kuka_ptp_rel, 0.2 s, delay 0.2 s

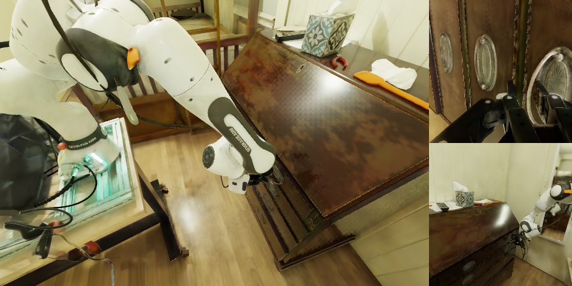R joints -45 59 13 -95 137 163 -77, 590 -349 26, 69 -11 -71, 70 -11 70, 26. Camera 253 -628 667, 25 65 -72, 90 -44 -8

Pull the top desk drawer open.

PTP_REL {A1 -0.08, A2 -0.27, A3 -0.16, A4 -0.57, A5 0.47, A6 -0.49, A7 -0.46}
GRIP(0.4)
